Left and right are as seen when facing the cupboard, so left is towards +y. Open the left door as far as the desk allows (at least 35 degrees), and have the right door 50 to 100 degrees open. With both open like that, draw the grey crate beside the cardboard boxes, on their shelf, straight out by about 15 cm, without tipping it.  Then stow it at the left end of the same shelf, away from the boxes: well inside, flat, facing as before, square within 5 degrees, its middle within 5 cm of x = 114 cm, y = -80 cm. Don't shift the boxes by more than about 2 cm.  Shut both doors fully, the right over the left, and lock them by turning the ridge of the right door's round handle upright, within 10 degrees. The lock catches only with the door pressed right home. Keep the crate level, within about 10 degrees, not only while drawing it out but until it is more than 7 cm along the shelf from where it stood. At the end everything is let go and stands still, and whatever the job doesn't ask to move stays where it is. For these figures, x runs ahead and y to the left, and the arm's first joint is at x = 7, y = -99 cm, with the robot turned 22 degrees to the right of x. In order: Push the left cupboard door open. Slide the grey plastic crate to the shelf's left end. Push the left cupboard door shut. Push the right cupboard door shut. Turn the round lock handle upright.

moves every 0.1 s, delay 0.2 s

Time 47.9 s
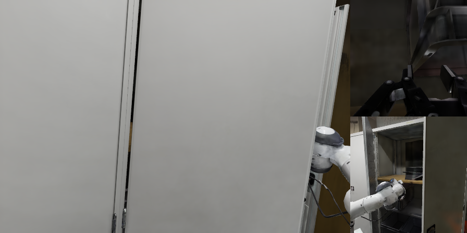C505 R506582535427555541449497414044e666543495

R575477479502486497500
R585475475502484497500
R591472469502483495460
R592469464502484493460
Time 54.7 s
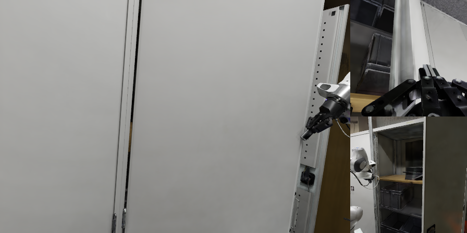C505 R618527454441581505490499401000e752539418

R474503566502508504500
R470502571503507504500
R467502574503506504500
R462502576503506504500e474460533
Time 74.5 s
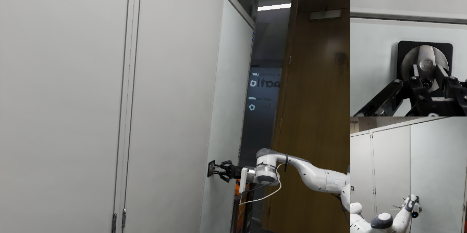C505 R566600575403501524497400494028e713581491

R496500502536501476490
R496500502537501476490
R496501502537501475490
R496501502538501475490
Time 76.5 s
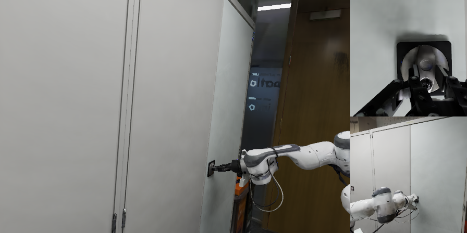C505 R566600575420533550447498415032e699545494

R498500501502500501508
hold
hold
hold
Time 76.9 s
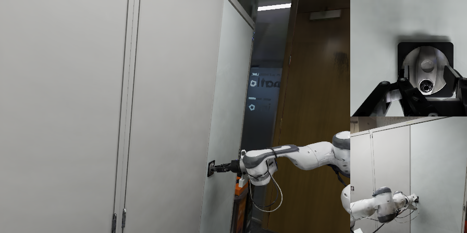C505 R565601575420533551446501416053e697545494

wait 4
R508499495
R517499489
R531499480501500501535
R544500470500500501535
R549500462500500501532
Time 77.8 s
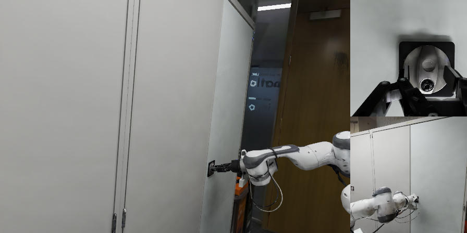C505 R566600575421533551446502416053e698546494

R549498458499499502524
R539495461499498502515
R529494465500498502506
R517493472
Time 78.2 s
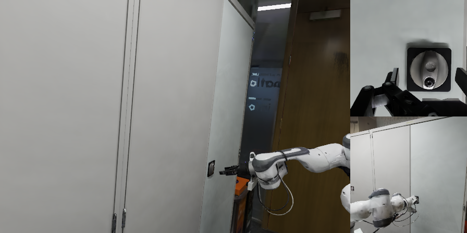C505 R577602572422533553445502417082e707545490

R508493477
R504493481
R503493484
R504494487
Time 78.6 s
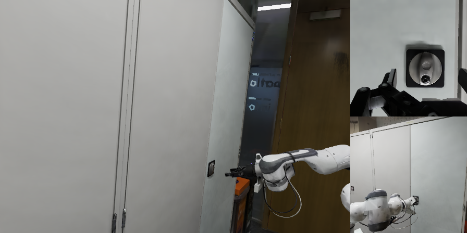C505 R583602567421533552445502416088e714544487

R504497491
R503498496
R501500499
hold
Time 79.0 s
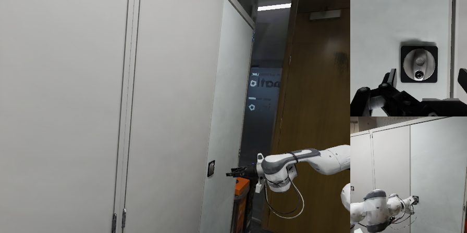C505 R584600563420532551446502416088e716544486

R498500502
R498500502
R498500502
R498500502
R498500502
R498500502
R498500502
R498500502
R498500502
R498500502
R499500502
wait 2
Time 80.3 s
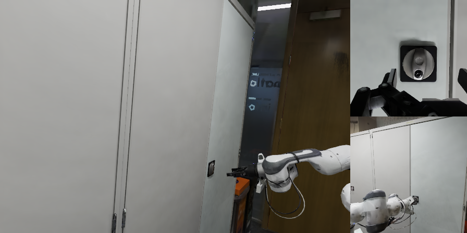C505 R584600563420532551446502416088e717544485

hold
hold
hold
hold
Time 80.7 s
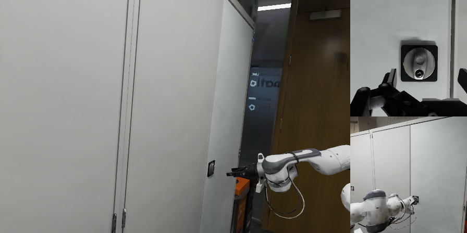C505 R584600563420531552446502416088e716544485

hold
hold
hold
hold
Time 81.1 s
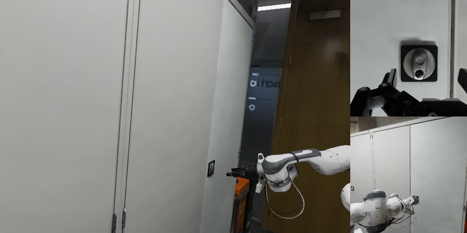C505 R584600563420531551446501416088e716544485

done
